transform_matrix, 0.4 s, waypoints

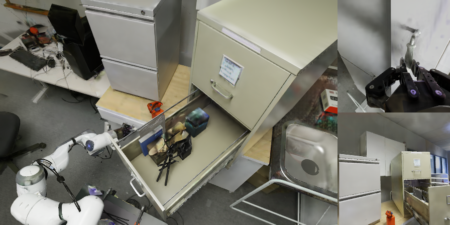R 625 200 -87, 82 -24 -52, 54 4 84, 12. Camera 98 -350 1105, 52 25 -81, 43 -90 -1
matrix: 0.180 0.544 0.819 0.625 0.970 0.040 -0.240 0.200 -0.163 0.838 -0.520 -0.087; gripper: 0.012

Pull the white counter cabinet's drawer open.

matrix: 0.178 0.544 0.820 0.552 0.969 0.046 -0.241 0.198 -0.169 0.838 -0.519 -0.085; gripper: 0.000
